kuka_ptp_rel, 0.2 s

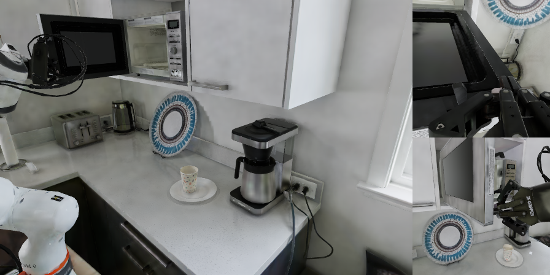R joints 27 -44 24 -135 -42 153 -27, 329 406 556, 90 32 -29, -27 -10 -96, 0. Camera -168 -722 684, 75 56 -36, 60 -80 -1

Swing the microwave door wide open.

PTP_REL {A1 -0.45, A2 0.63, A3 0.73, A4 0.77, A5 -0.01, A6 -0.55, A7 0.37}
GRIP(0.5)
